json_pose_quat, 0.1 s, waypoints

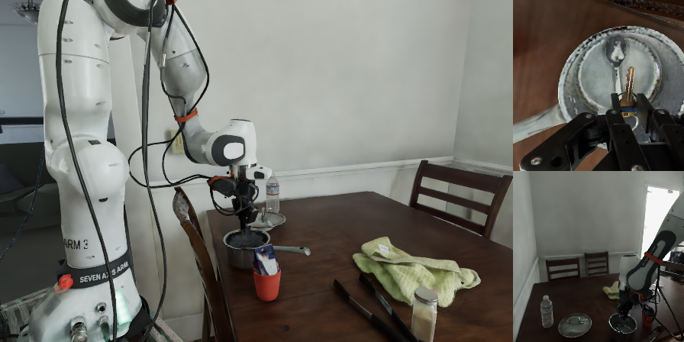R 422 5 122, 0 0 -100, 22 98 0, 22. Camera -137 -623 498, 68 70 -22, 71 -71 -3
{"arm": {"position": [0.422, 0.005, 0.122], "rotation": [0.000, 0.111, 0.994, 0.001], "gripper": 0.022}}

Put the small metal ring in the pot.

{"arm": {"position": [0.426, 0.006, 0.110], "rotation": [-0.004, 0.086, 0.995, -0.052], "gripper": 0.000}}
